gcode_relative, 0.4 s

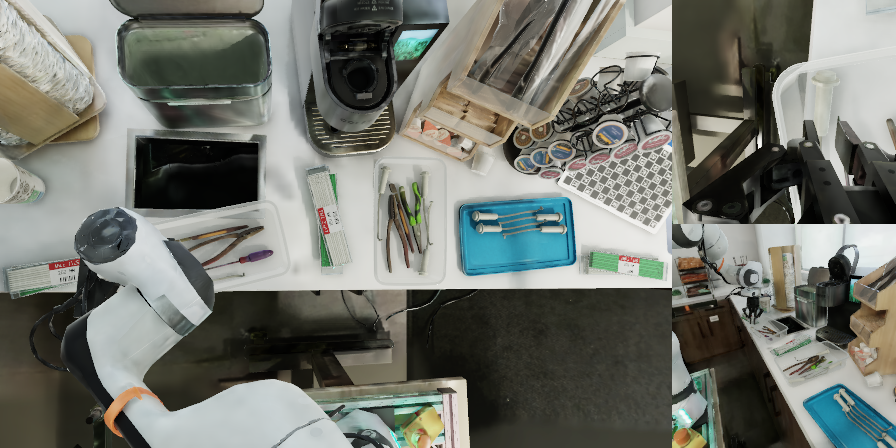R 387 387 70, -24 -1 -97, 97 -1 -24, 21. Camera 447 205 891, 6 -16 -98, -2 -99 16

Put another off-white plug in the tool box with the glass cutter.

G91 G1 X6.8 Y-56.6 Z11.6 A0.1 B-0.7 C-0.2 S21.4
